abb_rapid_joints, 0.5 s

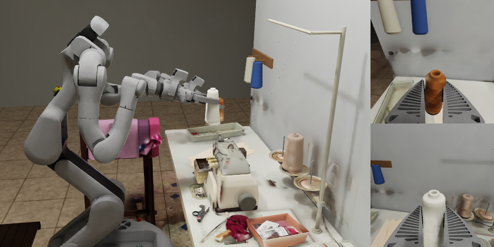R joints -54 -14 -12 -165 64 -77 -63, 501 -82 402, 95 17 -27, 19 -98 2, 52. L joints 62 31 -9 -134 -54 51 35, 609 332 242, 89 10 -44, 12 -99 1, 43. Camera 214 -1732 904, 9 93 -34, 100 -10 0
T_ROB_R: MoveAbsJ [-54.4,-13.9,-11.8,-165.5,64.2,-77.2,-62.7], vmax, fine, tool0;
T_ROB_R: g_MoveTo 52.0;
T_ROB_L: MoveAbsJ [62.3,30.9,-9.0,-133.6,-54.0,51.4,34.8], vmax, fine, tool0;
T_ROB_L: g_MoveTo 43.4;

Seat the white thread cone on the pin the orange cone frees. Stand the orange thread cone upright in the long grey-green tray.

T_ROB_R: MoveAbsJ [-46.4,1.4,-28.7,-150.6,35.8,-75.9,-63.1], vmax, fine, tool0;
T_ROB_R: g_MoveTo 47.5;
T_ROB_L: MoveAbsJ [68.4,31.8,-13.0,-132.2,-51.7,46.5,31.2], vmax, fine, tool0;
T_ROB_L: g_MoveTo 38.7;
